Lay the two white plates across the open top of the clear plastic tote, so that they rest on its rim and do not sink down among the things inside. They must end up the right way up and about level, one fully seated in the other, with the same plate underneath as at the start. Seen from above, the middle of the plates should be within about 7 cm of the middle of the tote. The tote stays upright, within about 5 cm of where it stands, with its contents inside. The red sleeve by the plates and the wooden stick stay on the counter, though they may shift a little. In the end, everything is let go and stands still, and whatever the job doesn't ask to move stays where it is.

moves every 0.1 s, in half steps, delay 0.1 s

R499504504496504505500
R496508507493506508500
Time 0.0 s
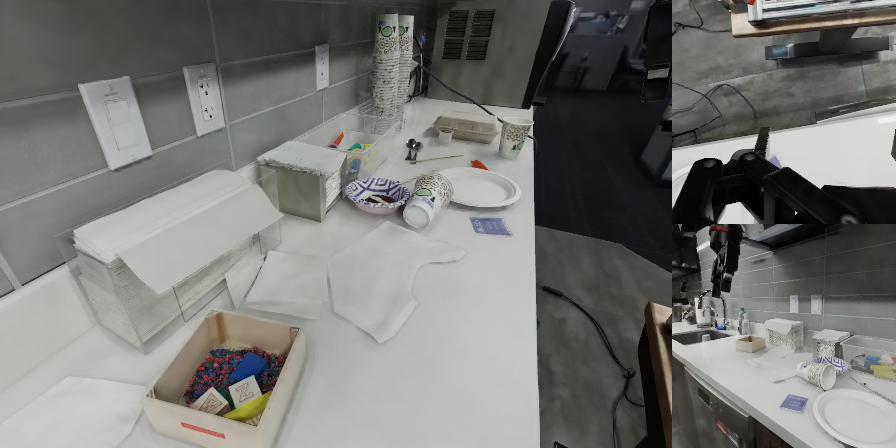C532 R601520362528596494439513422088e670451286

R491520518484516520500
R483532528476522533500
R479548544468534547500
R478558554461542555500
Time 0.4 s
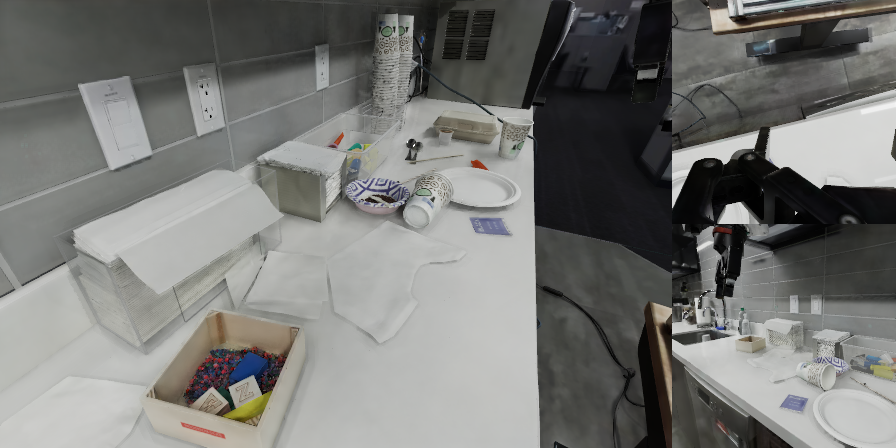C532 R599523364515597483431498428088e670451288

R480564563461548562500
R480568567463550564500
R484570568467554563500
R488572569469558562500
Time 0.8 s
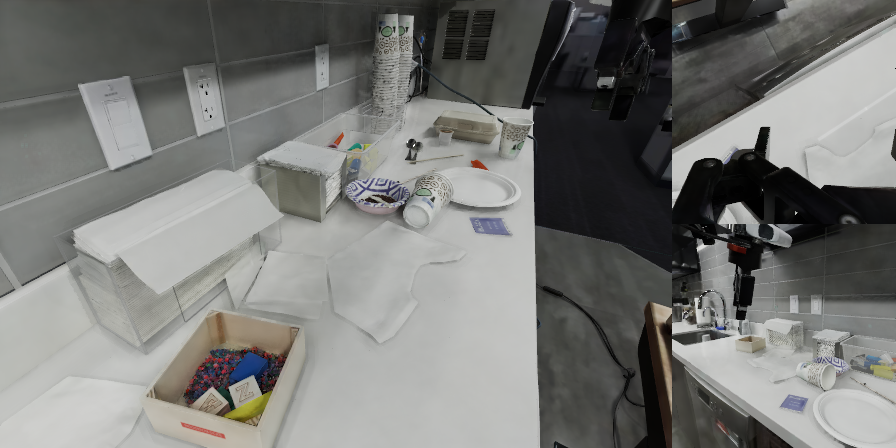C532 R597532373482592466421466448088e669450293

R495574574474562559500
R501578575479566556500
R511582578485572552500
R520584581490576547500
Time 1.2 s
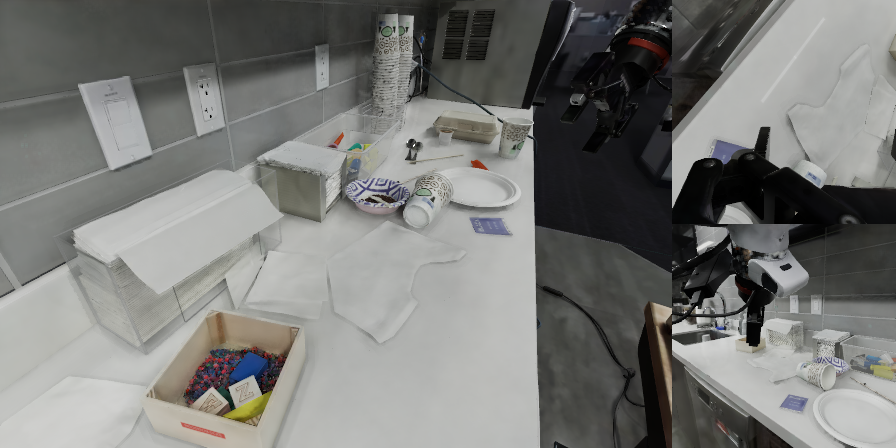C532 R596543384444576466425437481088e667449299

R533586580497580539500
R543586579501582532500
R555586575506584523500
R564584573510586515500
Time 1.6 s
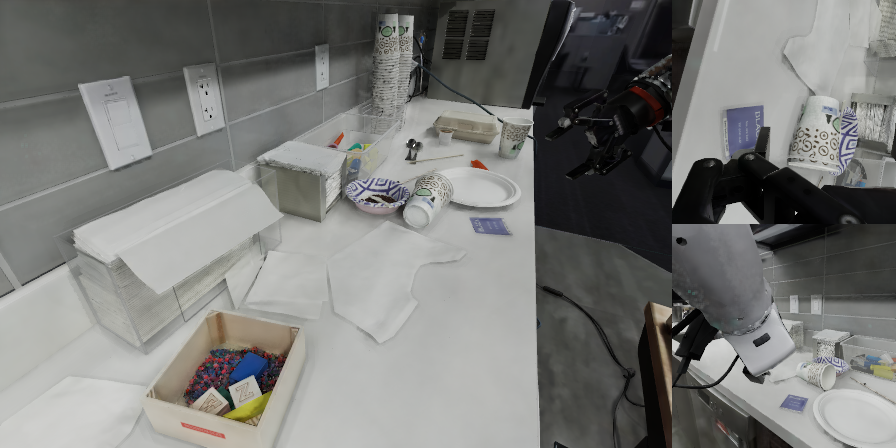C532 R600556397421561494438422512088e667449303

R575580566515586506500
R580578561517586499500
R575568549514576494500
R570560539514566489500
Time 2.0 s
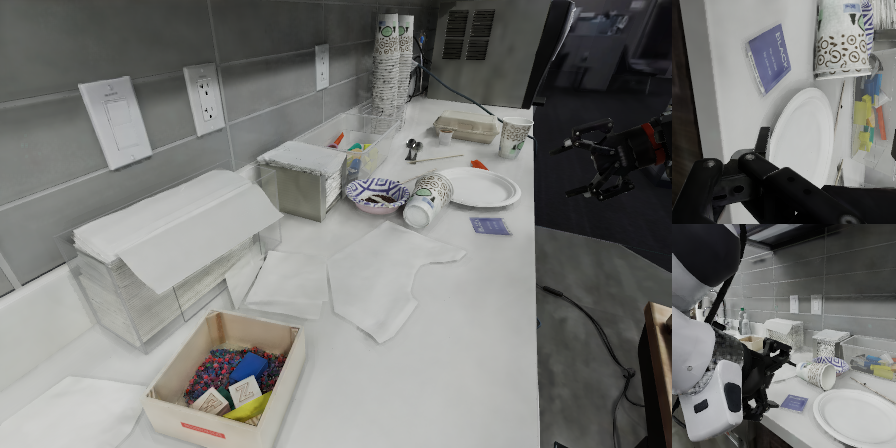C532 R611568408425556535453418532088e667449304

R556544529510548488500
R544532521507534490500
R527518514504518493500
R516510511502510494500
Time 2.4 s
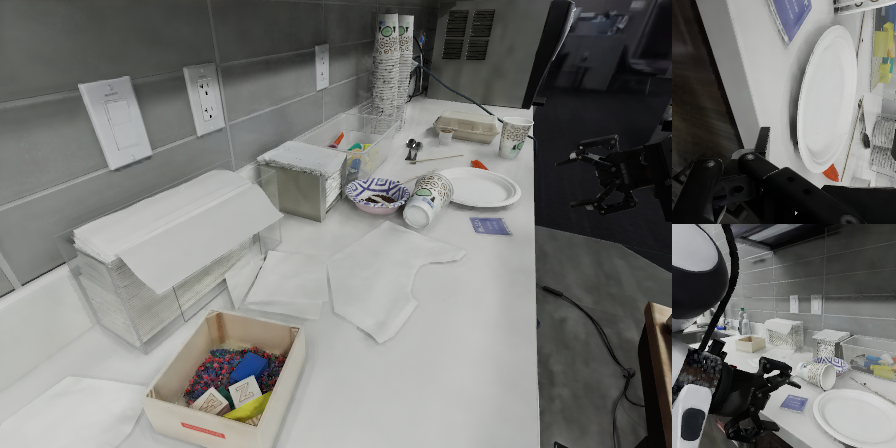C532 R619575412439557555460418540088e664449307

R510504509502504494500
R508500509
R508498509
R508498509
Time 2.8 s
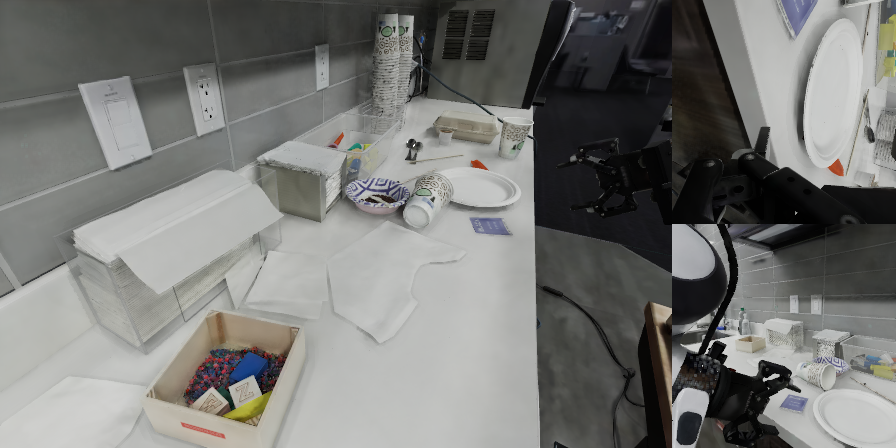C532 R620576412440557556460418541088e664449308

R504498507
R503498505
hold
hold
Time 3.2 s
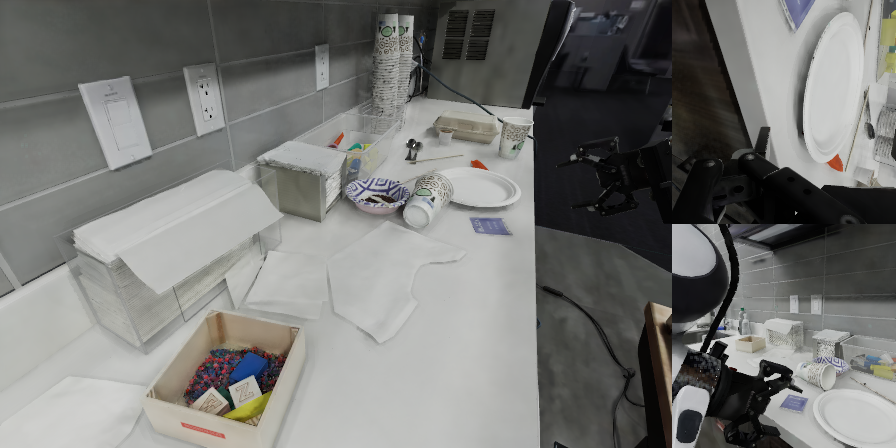C532 R620576413441558557459418540088e664449308

hold
hold
R499508504501500502460
R498516508501500502460
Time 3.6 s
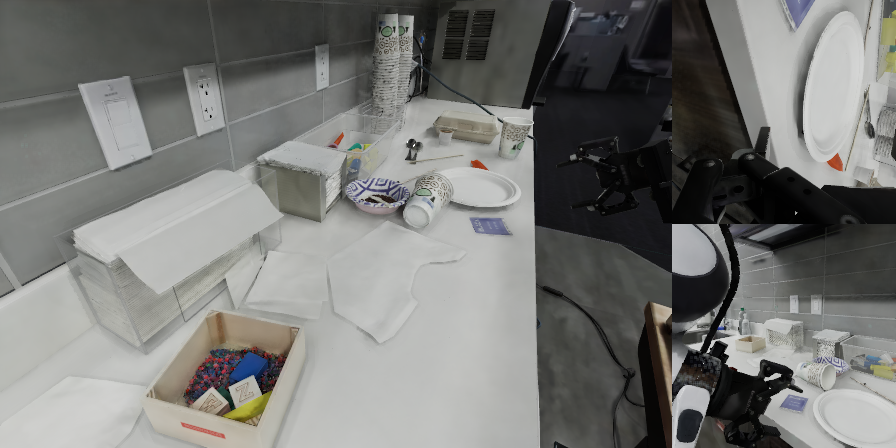C532 R620576413442558557458418540086e663449309

R494536519503500505460
R487554532506500508460
R481568544508498509460
R479578552508498509467
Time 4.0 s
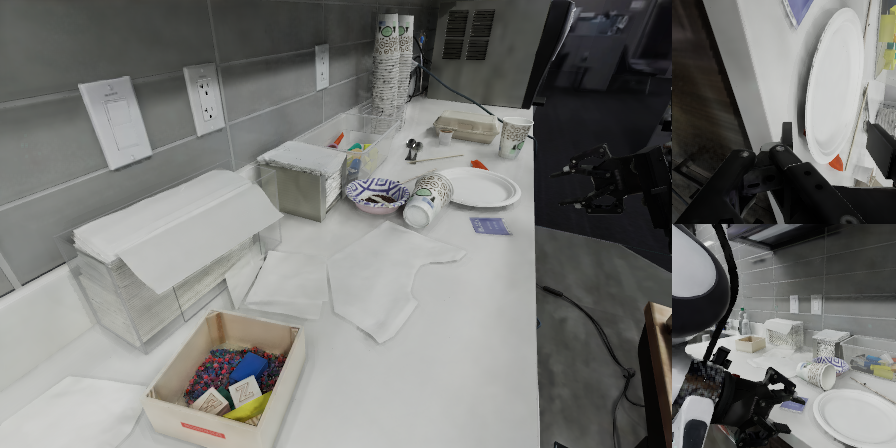C532 R619579415441555559461416539054e658449314

R471576558505498506477
R463570562503498503486
R461552555502496501495
R457538546
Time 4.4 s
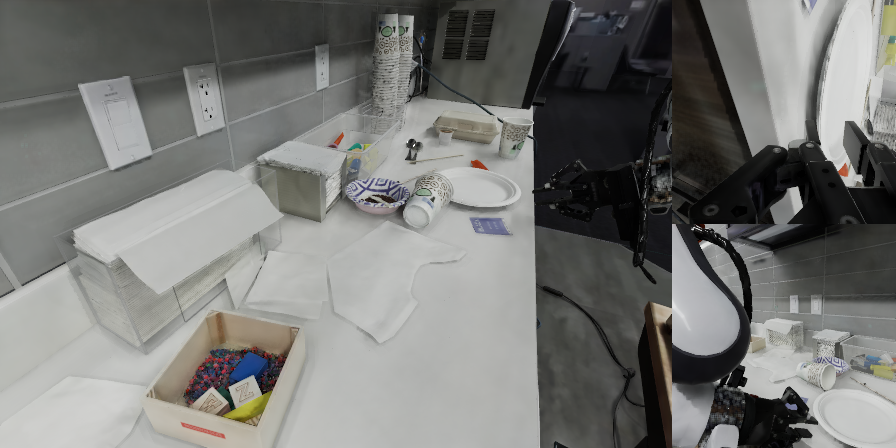C532 R615588424440551561463414535026e641452329

R460524536
R464516531498498506500
R465512527496500507500
R466510523495500509500
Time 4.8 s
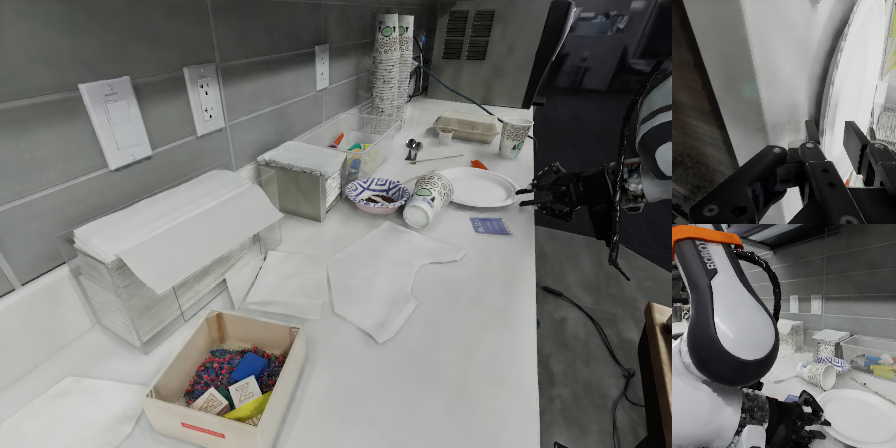C532 R610591430440551561461414533026e632456334

R469510520495500509500
R470510518496500507500
R478510510496500507500
R484508504496500507500
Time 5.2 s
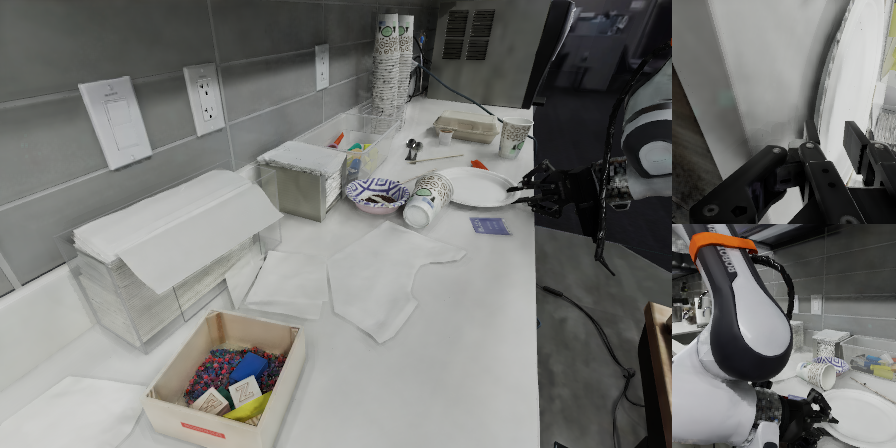C532 R607591433440551561461414533026e630457336

R488508499495500509500
R490506497495500509500
R490504497495500509500
R491504495495500509500
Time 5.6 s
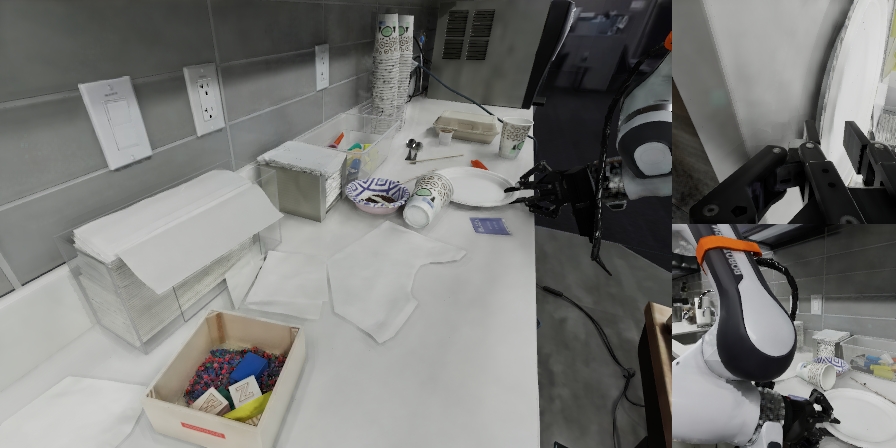C532 R606592434440551561461414533026e628458336

R493504496496500507500
R497504497
R499504498
R499502498
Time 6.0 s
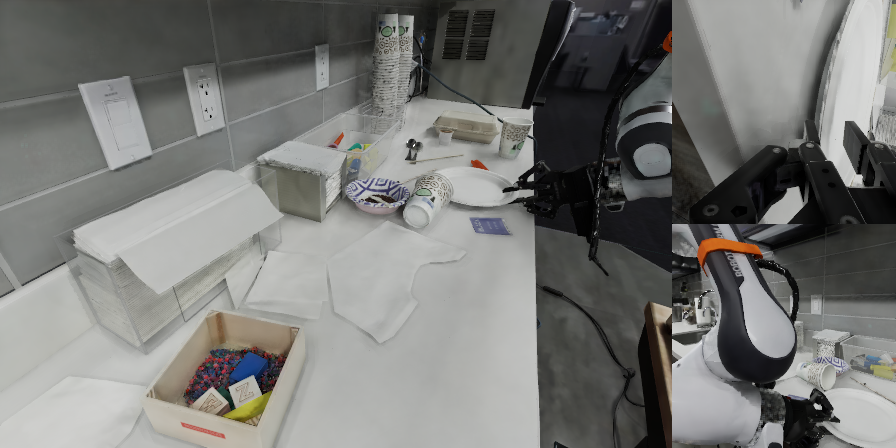C532 R605592433438550561464414535026e628458337

R501504496
R501504496
R501504496
R501504496
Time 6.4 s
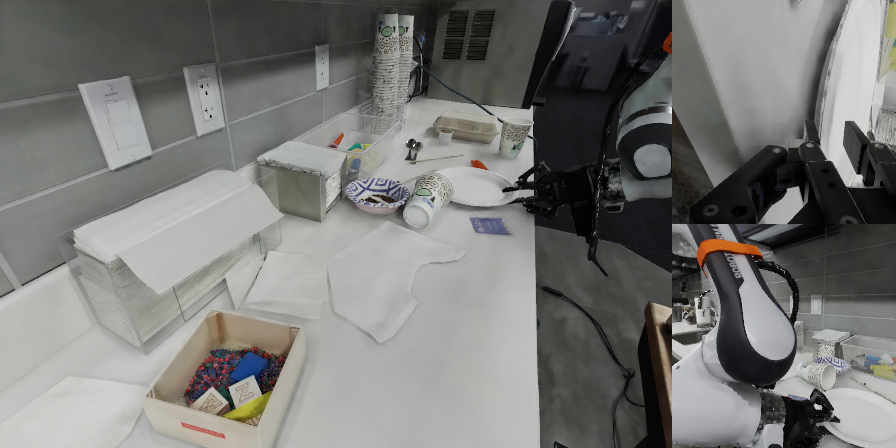C532 R605592434438550561465413535026e628458337

R501504496
R501504496
R501504496
R501504496499500498474
R501504496499500498474
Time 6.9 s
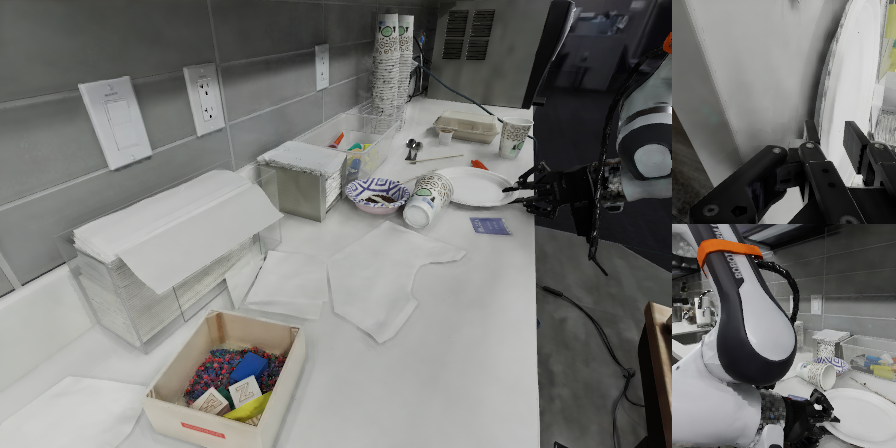C532 R605592433438550561465413535024e628458337

R501502496498500499476
R500496500500500500485
R499492502500500500490
R499492502502500501490
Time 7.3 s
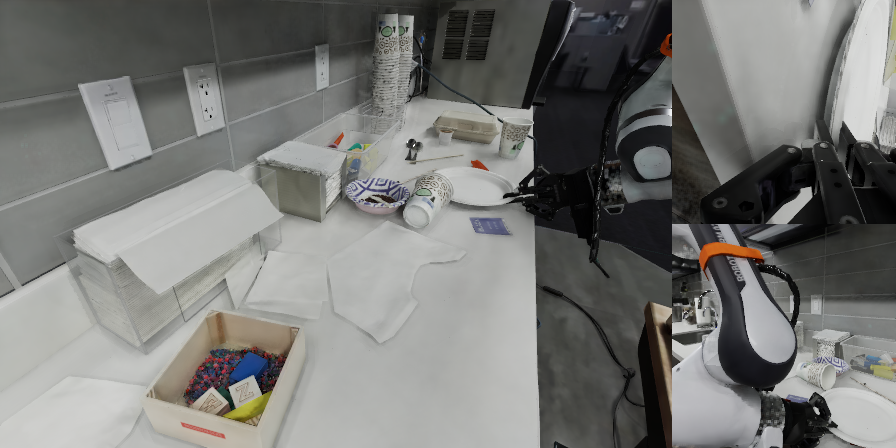C532 R605593433438551560464414535010e628459338

R499492502502500501490
R499492502
R499492502
R499492502
R499492502
R499482502
R500474500
R502452501
R502432501503502503490
R500396500508502509490
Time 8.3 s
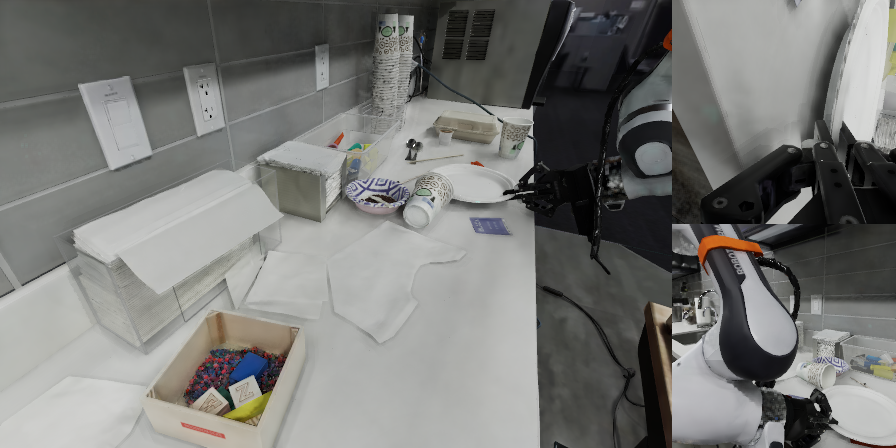C532 R605589434437550560463414534010e632456335

R498370499511502514490
R486342498517498522490
R476324497519496526490
R450328508516488523490
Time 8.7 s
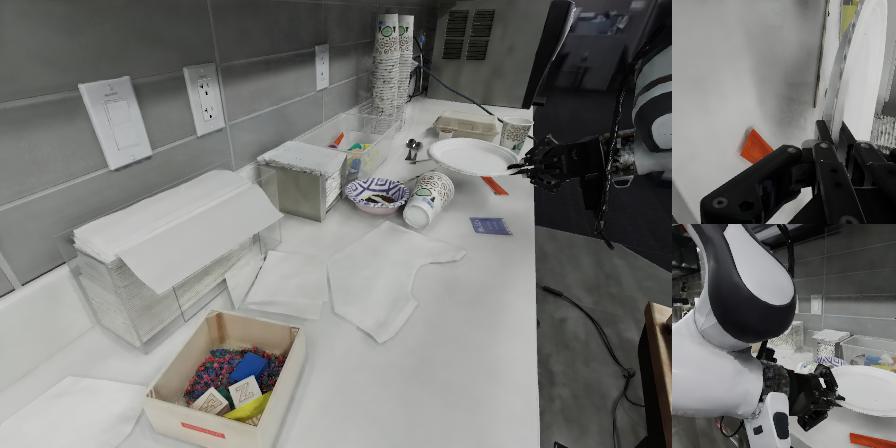C532 R604573436434543562468410528010e641452327

R428340519510482517490
R396376541504476509490
R367410561499474504490
R344458577496474499490
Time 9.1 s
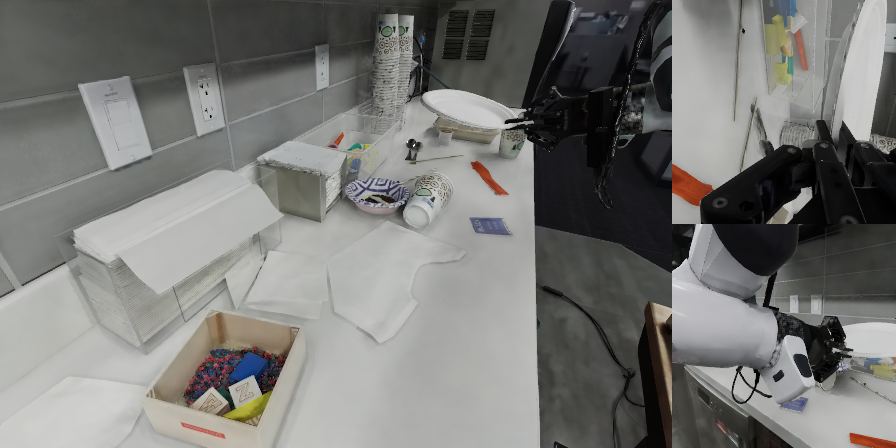C532 R592545441423530557475405517010e649449319

R331498588495476496490
R324534596493478494490
R320554602493480494490
R325564605495484496490
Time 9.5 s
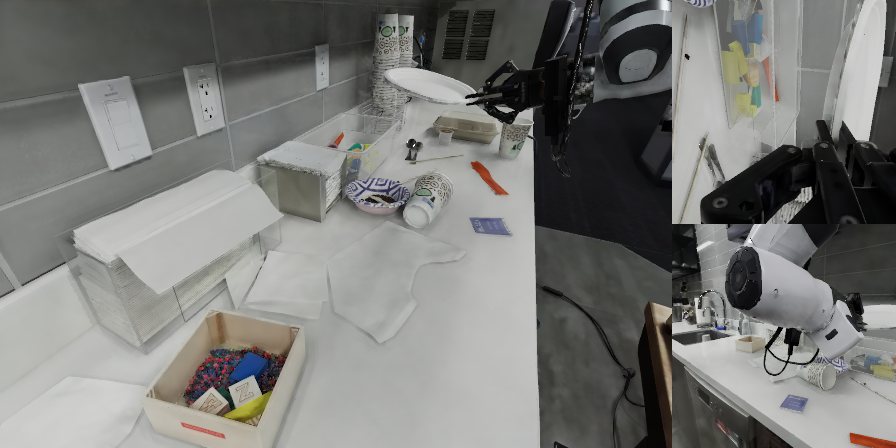C532 R572540451418531549473405515010e639452325

R332566605497488497490
R354562595496492501490
R372558581
R402548563
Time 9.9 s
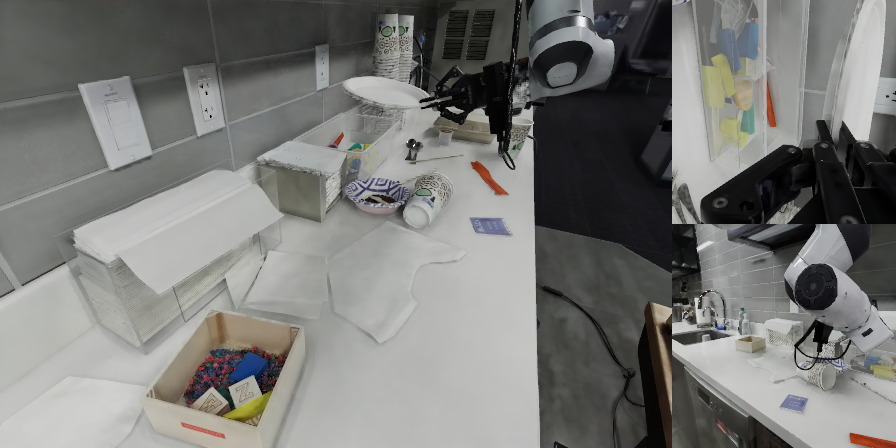C532 R548546464416534543469406514010e620462337

R428540548
R453530532
R469522520
R478518512498502506490
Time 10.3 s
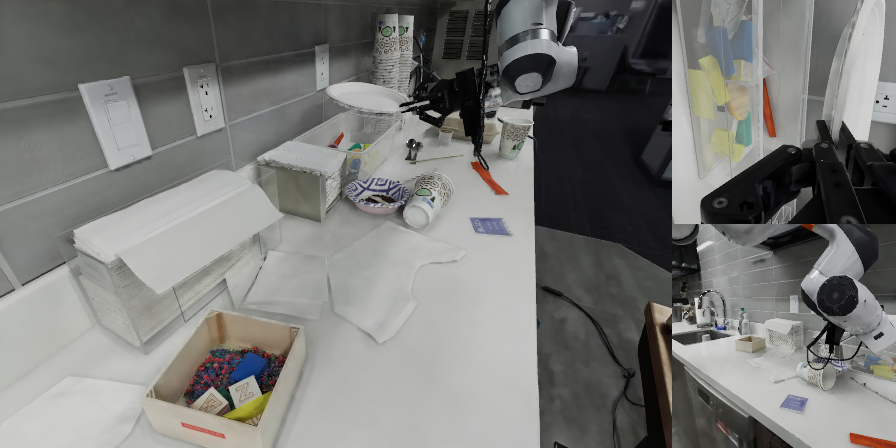C532 R542549469416535542468406514010e614467342

R483516510498502506490
R483518508498502506490
R484518506
R484518504
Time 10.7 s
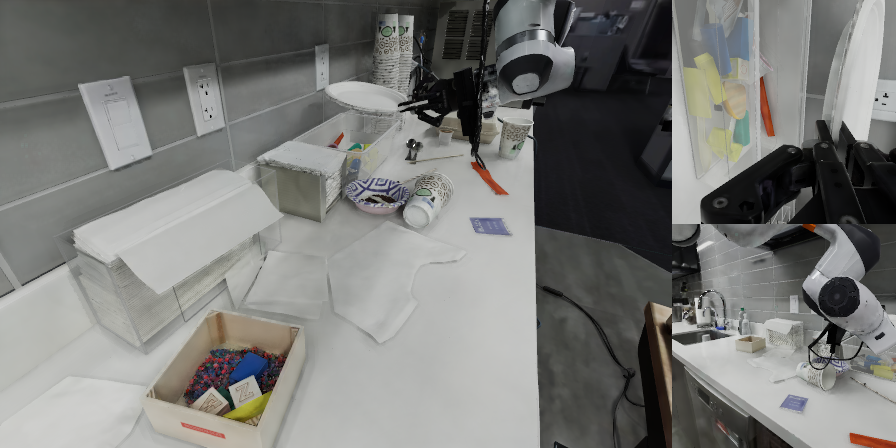C532 R541550470416534543470406515010e613468343

R487514502
R493506502
hold
R500494500
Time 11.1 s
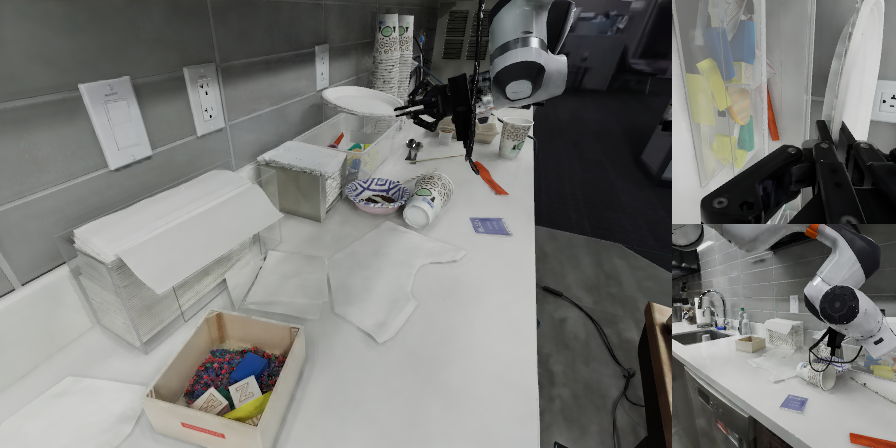C532 R539552470416533543470406516010e612470344

R501494498
R501496496
R501498496
R501498496
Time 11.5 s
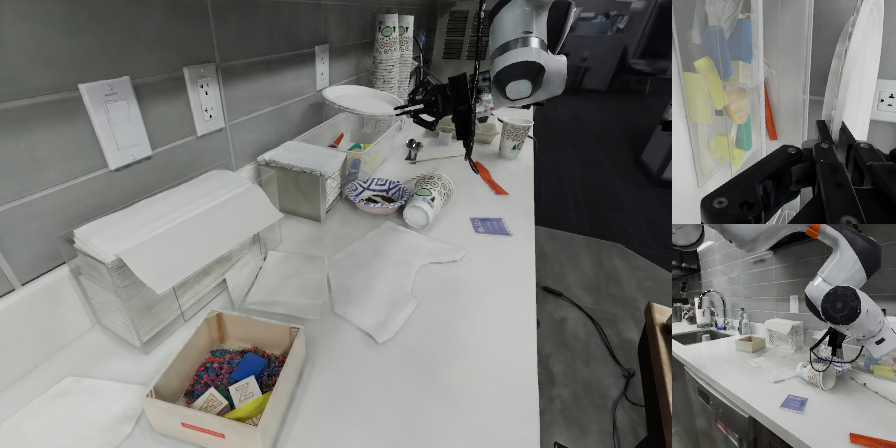C532 R539552471416533543471406515010e611470344

R501498496
R501498496
R501498496
R501498496
R494498500
R484498506
R467504513499500498490
R453510524497500495490
R459532528491502481490
R469554528482504468490
